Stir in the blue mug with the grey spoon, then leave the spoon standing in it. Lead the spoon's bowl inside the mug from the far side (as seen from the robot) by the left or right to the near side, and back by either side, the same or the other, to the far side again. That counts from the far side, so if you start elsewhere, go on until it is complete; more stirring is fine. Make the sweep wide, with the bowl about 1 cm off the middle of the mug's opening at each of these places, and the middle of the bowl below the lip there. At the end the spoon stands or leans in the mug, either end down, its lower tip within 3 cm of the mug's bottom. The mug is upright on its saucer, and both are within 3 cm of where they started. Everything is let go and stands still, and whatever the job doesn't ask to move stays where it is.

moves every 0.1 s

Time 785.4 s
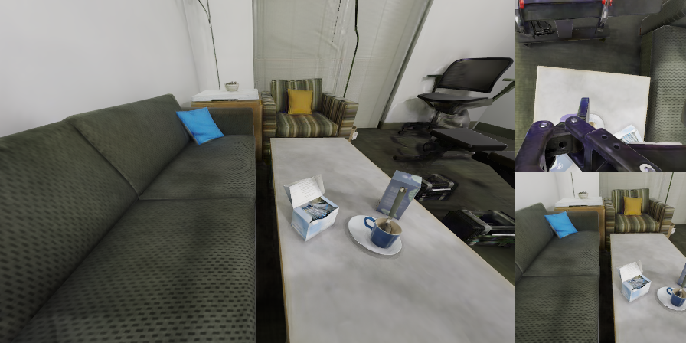C533 R602444272484594469402482496089e631356177

R500507506500502499472
R500514512500504499472
R501530528500506498474
R501545542501509498484
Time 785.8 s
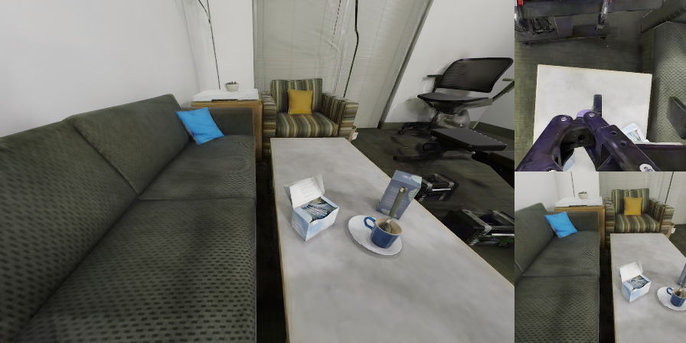C533 R602448275484594470402483498063e630356180

R502560554500511497494
R503569561500512497500
R502572565499513497500
R501572568499514497500
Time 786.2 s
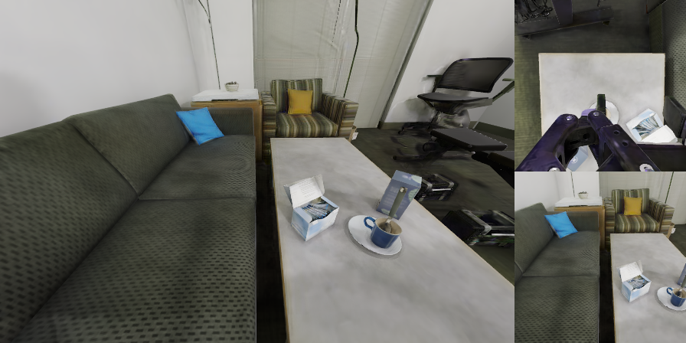C533 R603468289484595473401486508060e627358197

R500571569499516497500
R500572570500516496500
R500573568500517496500
R499575567500517496500
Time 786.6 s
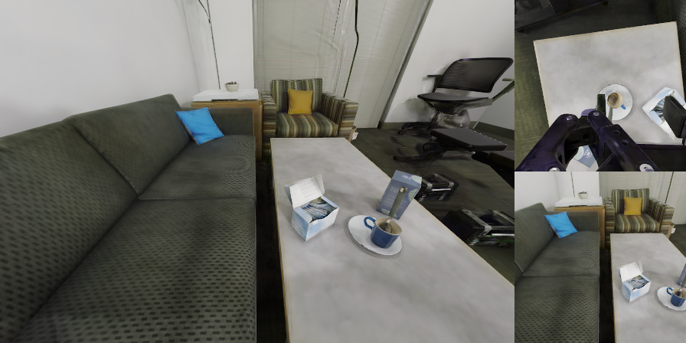C533 R603489306485596475403490522060e624366218

R499576566500517496500
R499578565501517496500
R499580562501517496500
R499582560501517496500
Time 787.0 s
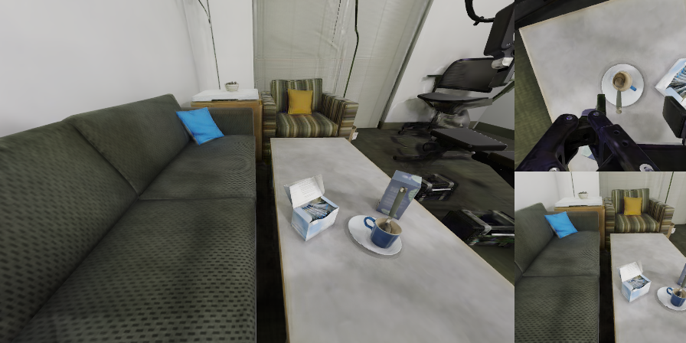C533 R603512320485596477407494537060e621380237

R498583556501516496500
R497584553501515496500
R497580545502515496500
R496575539502514496500
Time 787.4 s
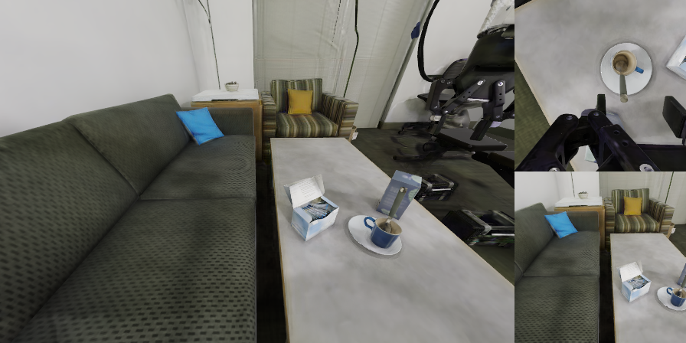C533 R603536331485597479413497550060e619397250

R496564530502513496500
R496553524502512496500
R496539519502510497500
R497528516502509497500
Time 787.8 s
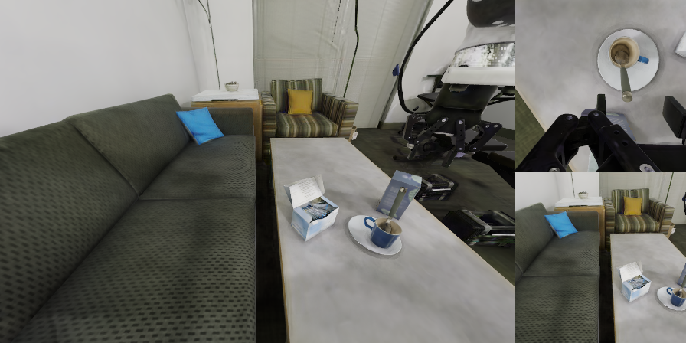C533 R602552334486597481419500558060e617410256

R498516514502507498500
R499507513502505498500
R500502512502503499500
R500500510502503499500
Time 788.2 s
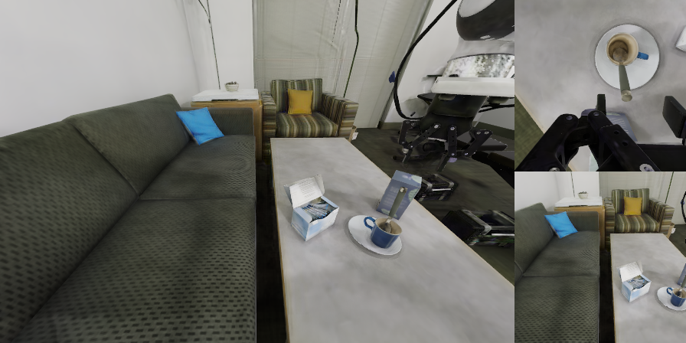C533 R602555336486597481421500561060e616413257

R500501509502502499500
R500501508502502499500
R500501507
R500502504
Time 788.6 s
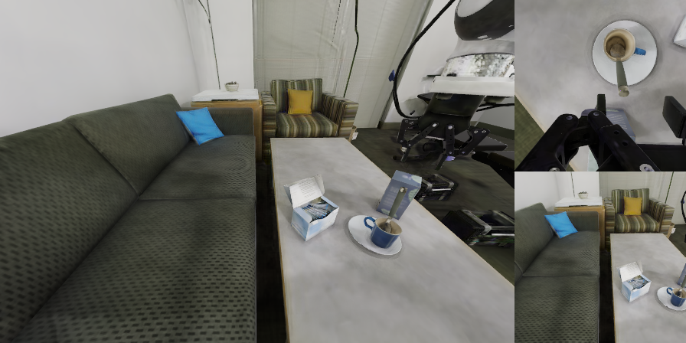C533 R602554337486598483422500562060e615413257

R500502502
hold
hold
hold
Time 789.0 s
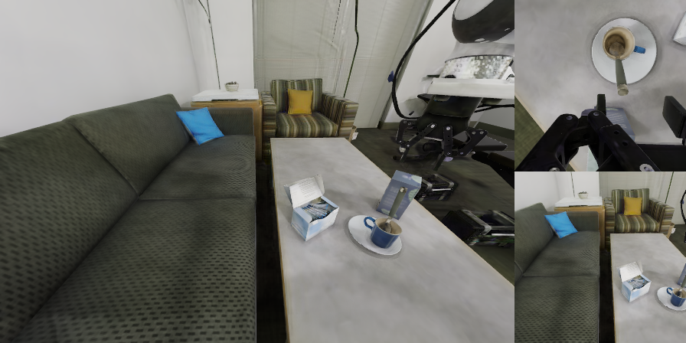C533 R602555338487598483422500562060e615415257

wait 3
R500506501
R501513502
R501528501
R500540501
R498547499
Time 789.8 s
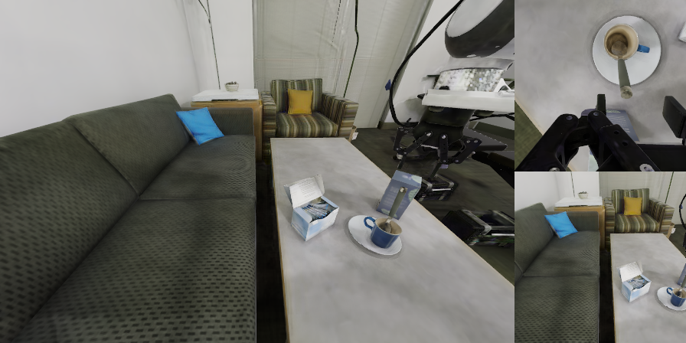C533 R602562337487598483422501563060e615419258

R496548498
R494543498
R492538499
R492530501
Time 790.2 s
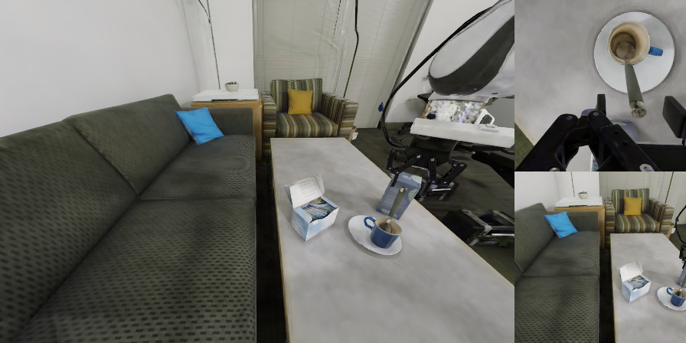C533 R602575335488598483422501563060e614428260

R493525501500500502500
R494519502
R494516502
R495510502
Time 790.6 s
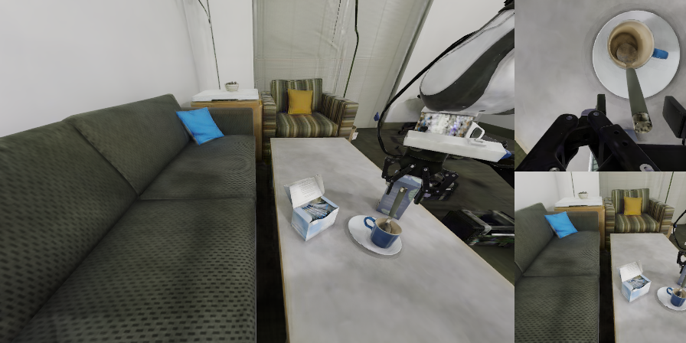C533 R601580335488598483422501563060e614434260

R496505502
R496502503
R496500503
R497500502
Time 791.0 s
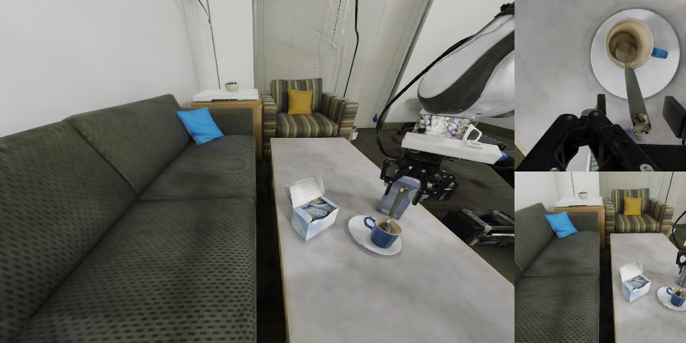C533 R601581335488598483422501562060e614435260

R497501501
R498501500
hold
hold
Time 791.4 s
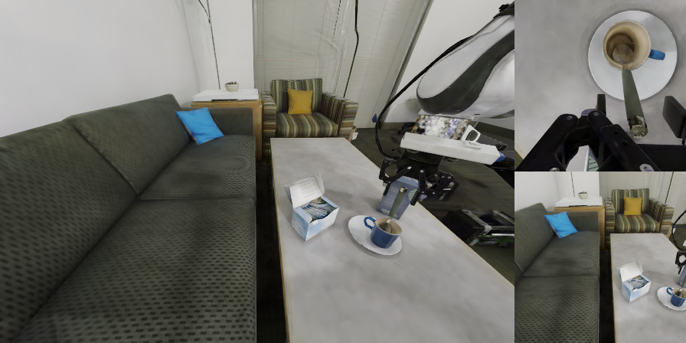C533 R600582335487598483422500563060e614435260

hold
hold
hold
hold
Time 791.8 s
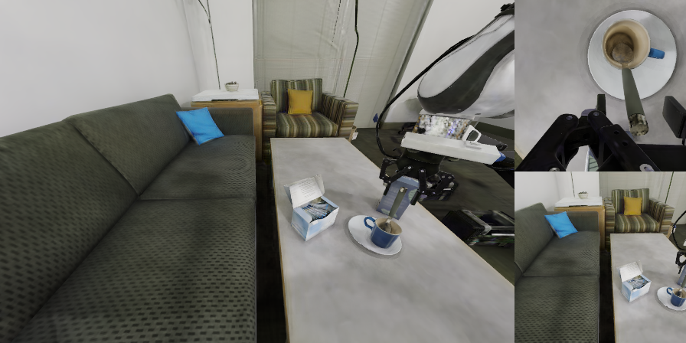C533 R600582335486598483423500563060e615436260

hold
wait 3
R500500499500500500460
R500500499500500500460
R500500499500500500460
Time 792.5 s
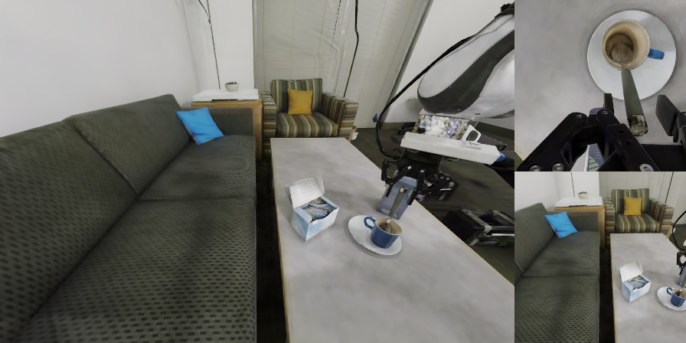C533 R600582335486598483423500563043e615436260

R500500499500500500460
R500500499500500500462
R500500499500500500471
R500500499500500500481
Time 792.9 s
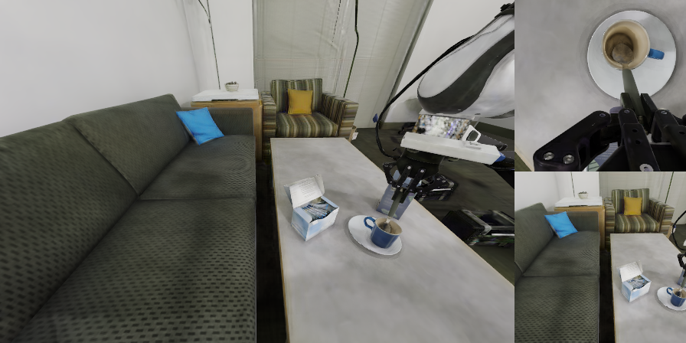C533 R600582335486598483423500563015e615435260

R500500499500500500485
R500500499500500500485
R500500499500500500485
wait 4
R499496497501499499490
R498493495
R496490492504499497490
R495487489505499495490
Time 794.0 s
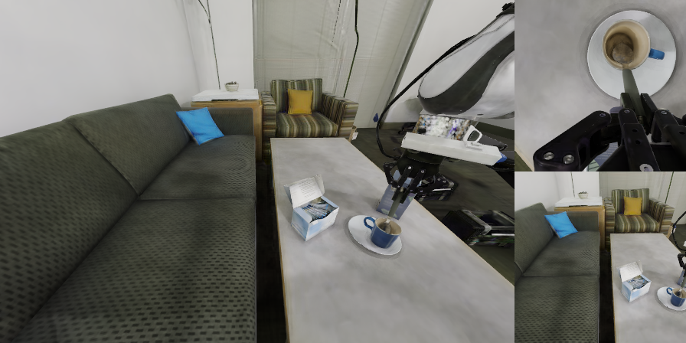C533 R600581335487598485422499563015e614434260

R493484487507499493490
R492482484508499492490
R493481483510499490490
R495480481510500489490
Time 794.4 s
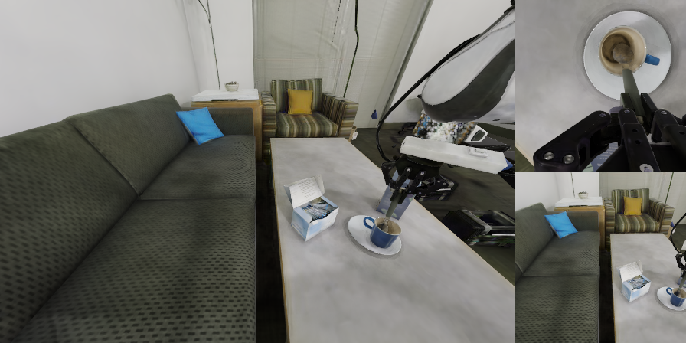C533 R596580333493600494420498560015e608428258

R496480481511500489490
R497480481511501488490
R498481482512501488490
R498482484512501489490
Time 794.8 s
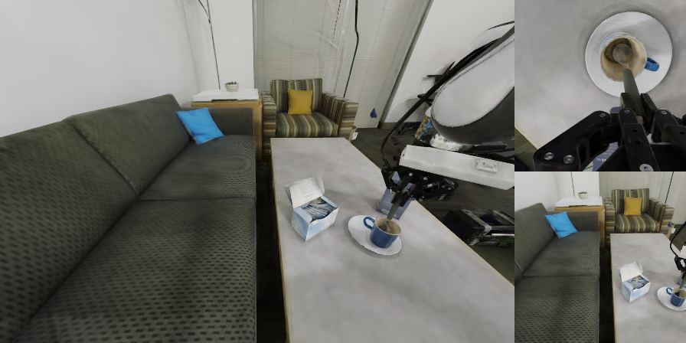C533 R593578329503600507419498559015e598423254

R498483486511501490490
R498484488511501490490
R499485491510501491490
R499486493509501492490
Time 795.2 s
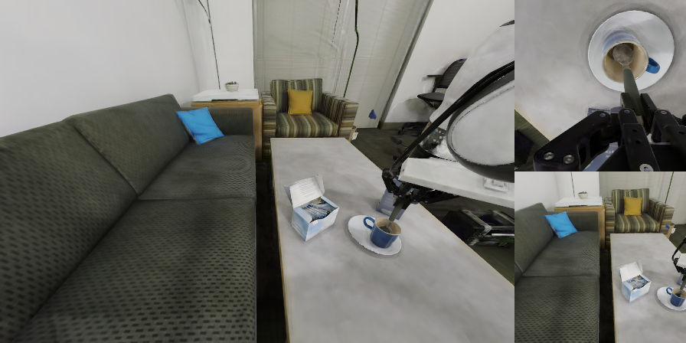C533 R591576325512598517418500557015e588422249

R500488496507502494490
R501490498505502496490
R503492501504503498490
R504494503503503499490
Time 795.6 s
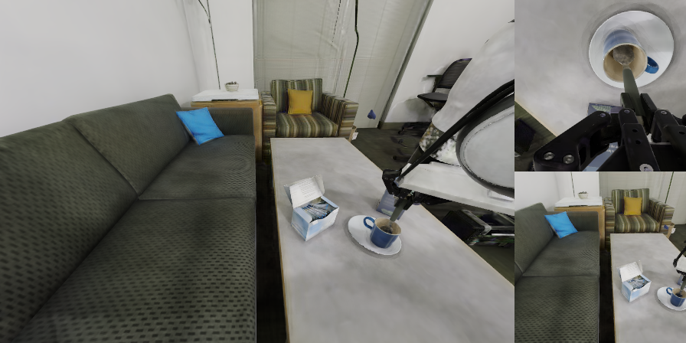C533 R591575324515597521417500556015e583422245

R504495503502503499490
R503495503501502499490
R501496502
R500497500
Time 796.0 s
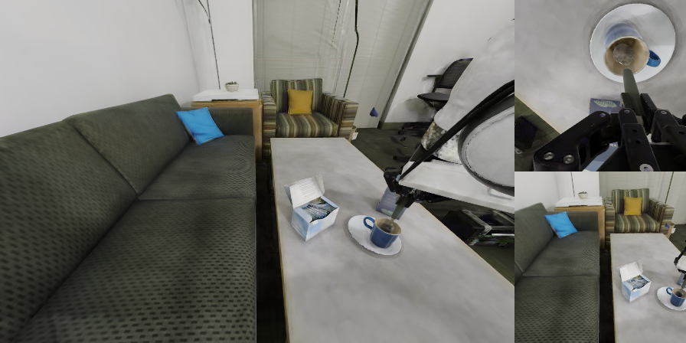C533 R592574325516596522418500558015e582422245

R499498499
R499499498
hold
hold
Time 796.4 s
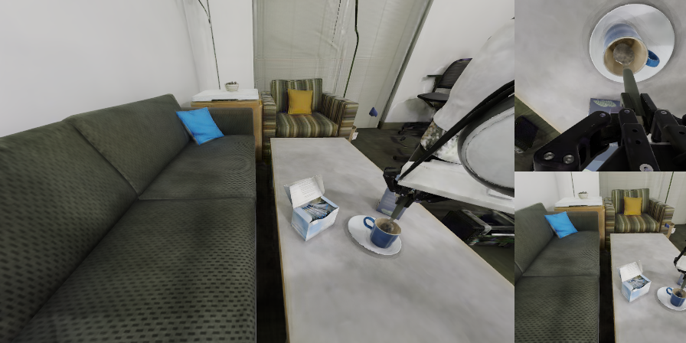C533 R591573325516596523418500558015e582421245

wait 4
R497499501
R495499503
R494499506
R494499509
R498500511
R502501512
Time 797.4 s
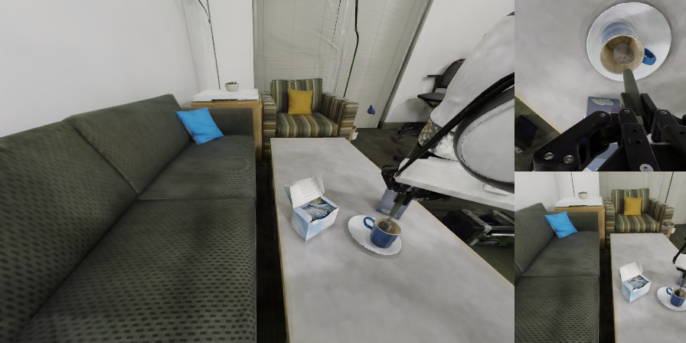C533 R591573326516596523418500558015e582421244

R506502510
R508503508
R508504505
R508504503
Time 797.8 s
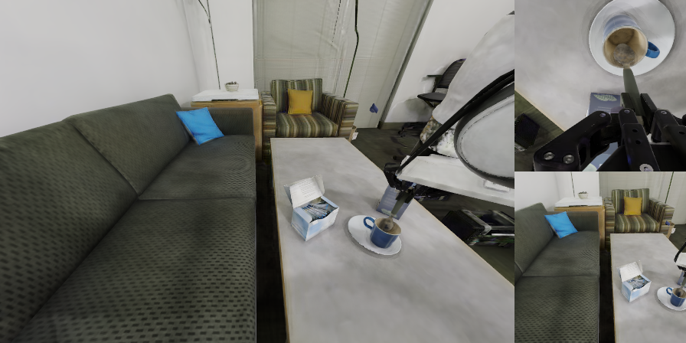C533 R593572327517596523419500559015e582421245

R505504499
R504504495
R501504491
R498503489
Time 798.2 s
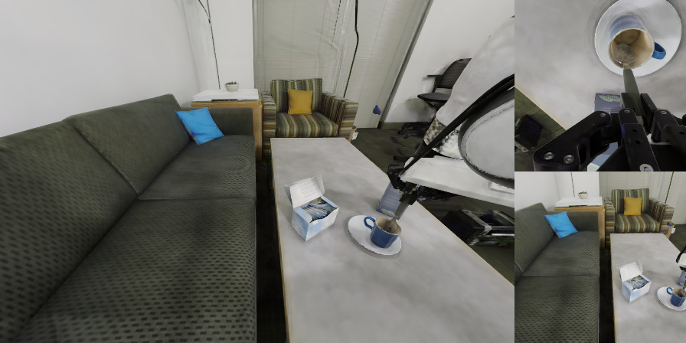C533 R595573326517596522420501559015e583421245

R494502489
R492500488
R489499489
R488499490
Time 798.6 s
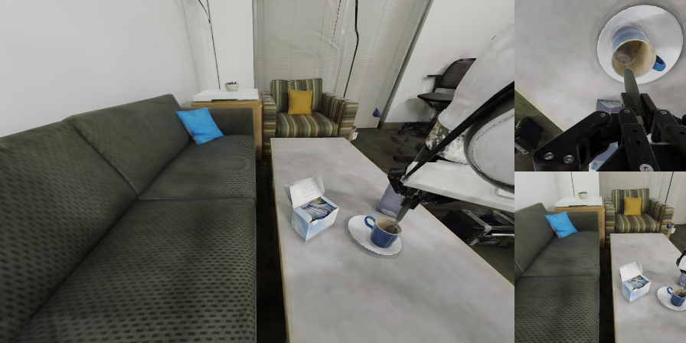C533 R593573322517596521419502559015e582421244

R487499493
R487499496
R489499500
R490499503
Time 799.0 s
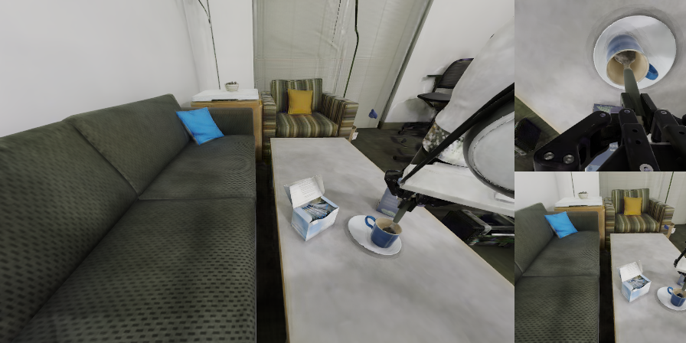C533 R590573321517596521418502558015e580420243

R493499507
R494499510
R496500514
R498501516
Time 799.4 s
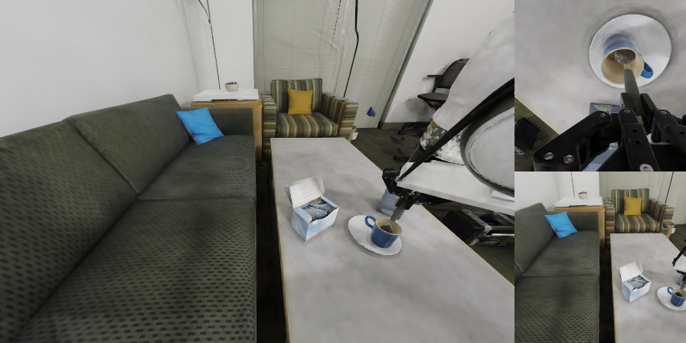C533 R589572322516596522418501558015e580420243

R501502517
R504504517
R507505516
R509507515
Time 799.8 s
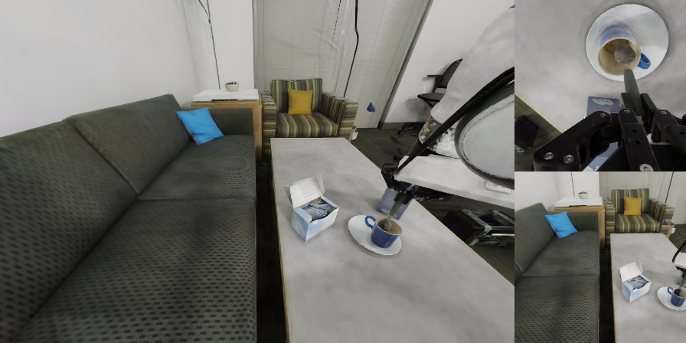C533 R590571325516596522419500559015e581420243

R510507513
R510508511
R506509506
R503509501
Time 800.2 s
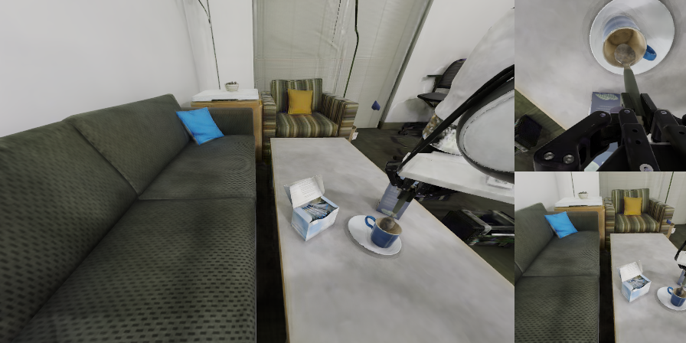C533 R593571327517596522420500560015e582420245

R499509499497498502490
R498509498495498503490
R499509501492499506490
R500508506490499508490
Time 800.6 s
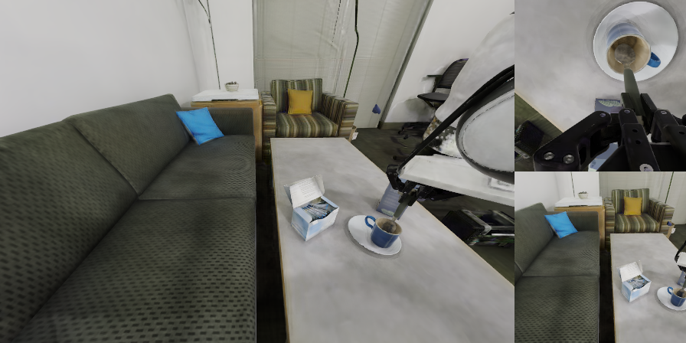C533 R593573325515597518421501561015e585420246

R502507513488499510490
R505506518487500512490
R507508521486500513490
R508510523486500513490
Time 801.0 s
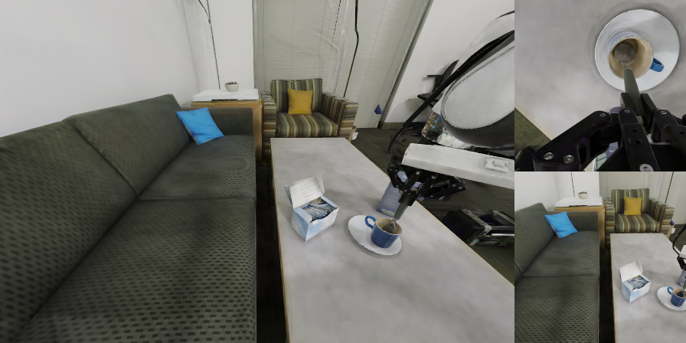C533 R596575327506600505423501563015e596420252

R507513523486499513490
R507516523487499512490
R505520522489499511490
R505523521490499510490
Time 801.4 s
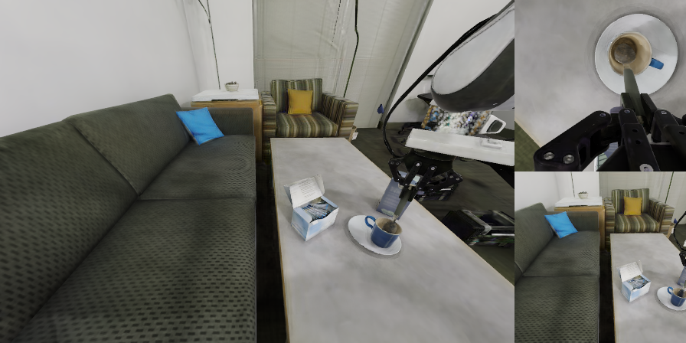C533 R599575331494599491424502565015e607424257

R503522518493499508490
R502520516495499506490
R501517514497498504490
R499513511499498503490
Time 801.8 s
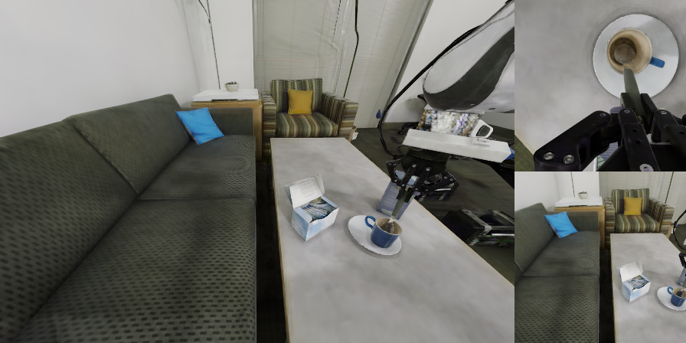C533 R600578333490598485425502566015e611429259

R499511510500498502490
R500509508500498502490
R501508507
R501507507
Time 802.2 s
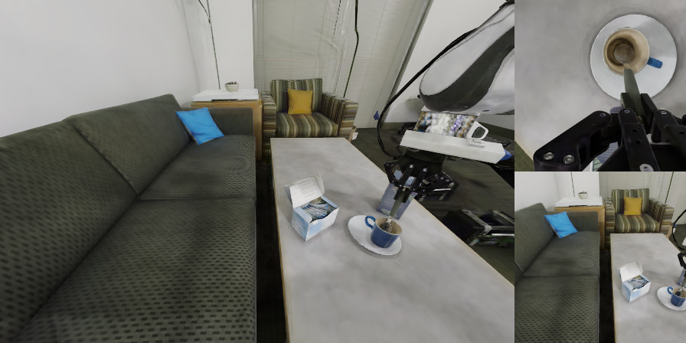C533 R599579333489598485424502565015e612431260

R502506507
R502505506
R501503504
R499501502
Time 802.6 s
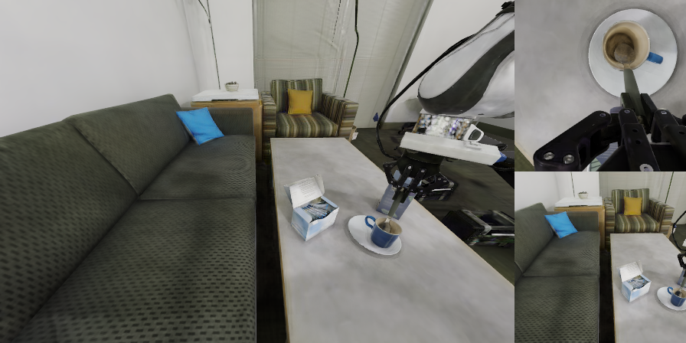C533 R600581335488598485424501564015e613434260

hold
R498498499
R499498499
hold
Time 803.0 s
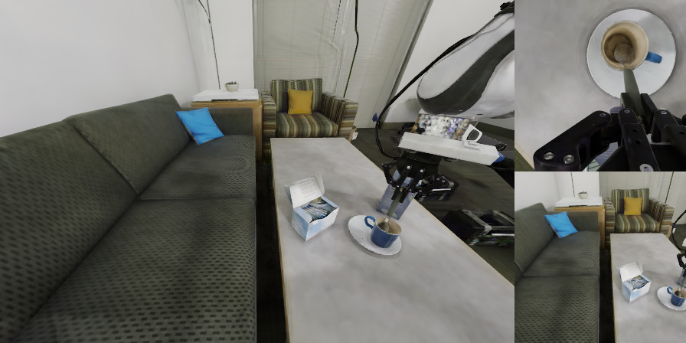C533 R599581335488598485423500564015e613434260

hold
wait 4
R500498499500500499540
R500498499500500499540
R501498499500500499540
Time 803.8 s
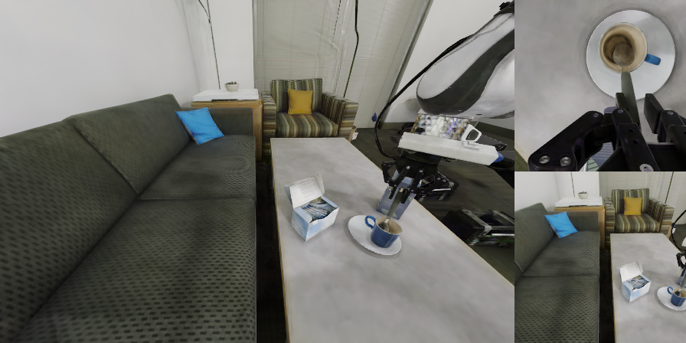C533 R599581335488598485423500564029e613434260

R502498499500500499535
R504492500500500499526
R504487501500500499517
R505473502500500500508
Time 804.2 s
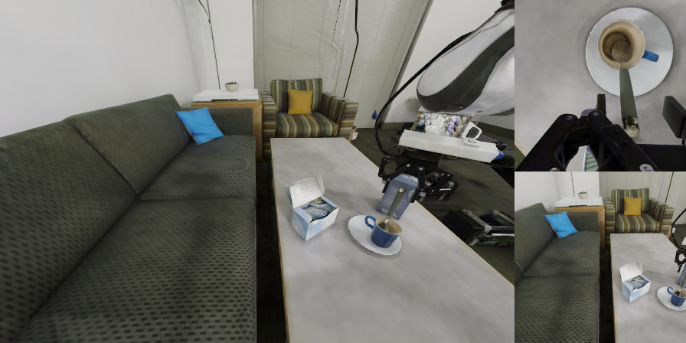C533 R599579337488598486423500564060e613432260

R506461501
R507447501
R508438500
R507437498
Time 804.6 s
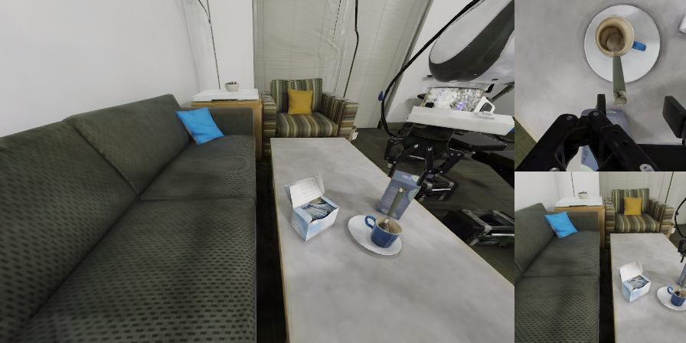C533 R601566340488598487423499564060e614423259

R507440496
R505454493
R504466491
R503482490
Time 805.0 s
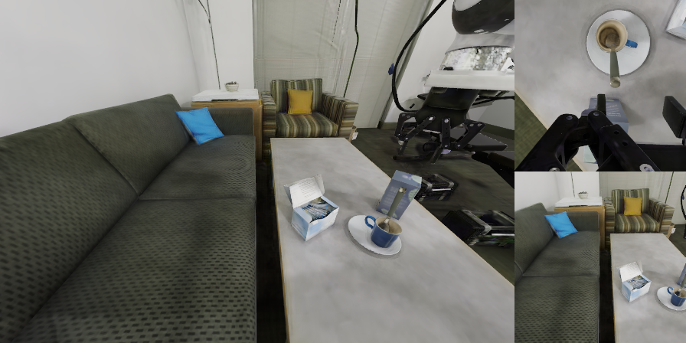C533 R602551341487598486423499564060e614413257

R502493491
R502499492
R502501493
R501500495
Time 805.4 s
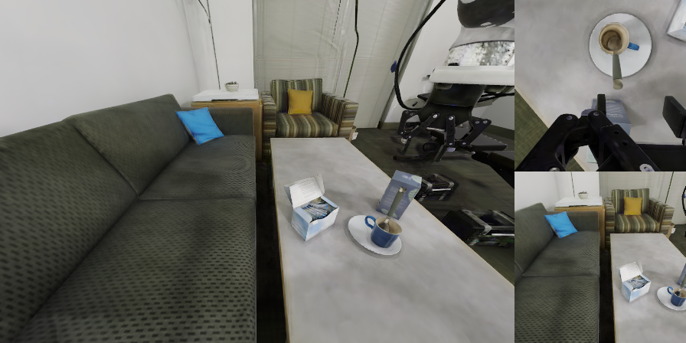C533 R602550340488598486423500564060e614411256

R501500496
R501499497
R501499498
hold
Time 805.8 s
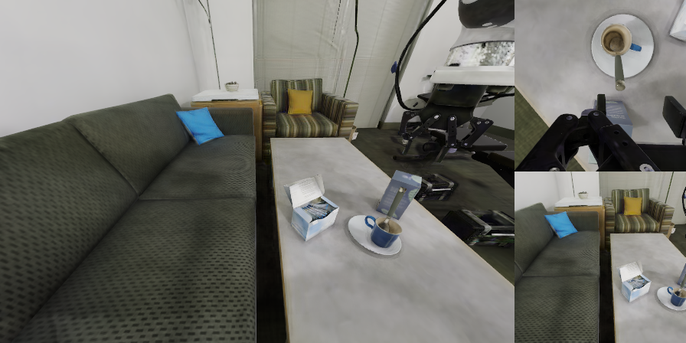C533 R602550339488598485423500564060e614411256

hold
hold
hold
hold
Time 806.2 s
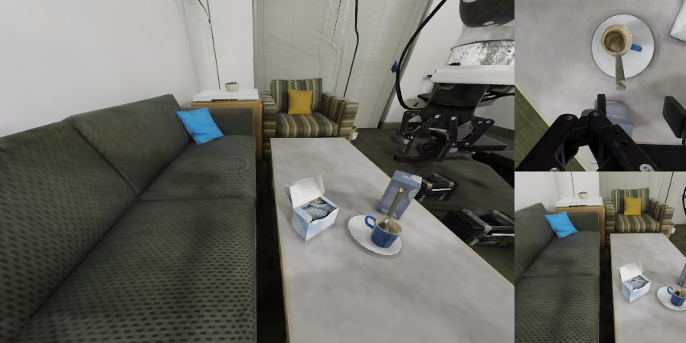C533 R603550339488598485423500564060e614410256

hold
hold
hold
hold
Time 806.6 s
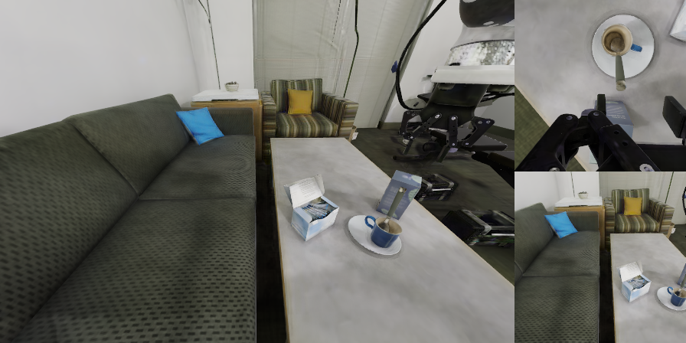C533 R603550339488598485423500564060e614410256

hold
hold
hold
hold
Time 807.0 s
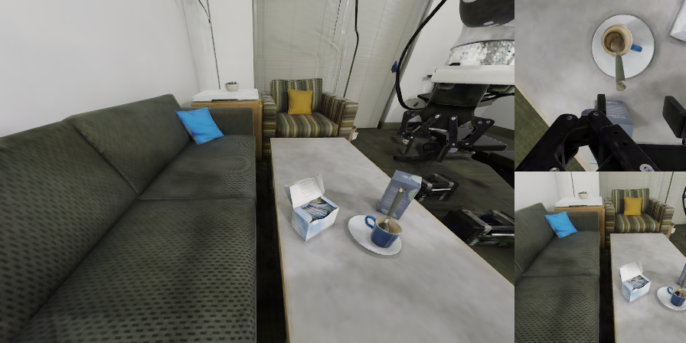C533 R603550339488598485423500564060e614410256

done
